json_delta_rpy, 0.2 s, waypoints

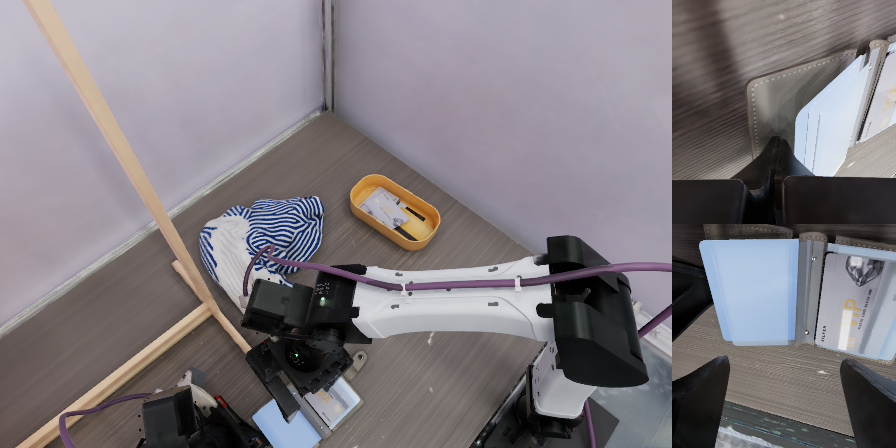R 272 -57 79, 10 31 -95, -5 -95 -32, 70. L 283 24 15, 9 -54 -84, -6 -84 54, 0. Camera 148 6 759, 38 -39 -84, -71 -70 0

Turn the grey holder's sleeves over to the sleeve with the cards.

{"right": {"position": {"x": -3.8, "y": -38.9, "z": -20.0}, "rotation": {"roll": 4.7, "pitch": 0.5, "yaw": -0.4}, "grip": 0.57}, "left": {"position": {"x": -4.4, "y": 0.8, "z": -6.9}, "rotation": {"roll": 0.7, "pitch": -0.1, "yaw": -0.6}}}
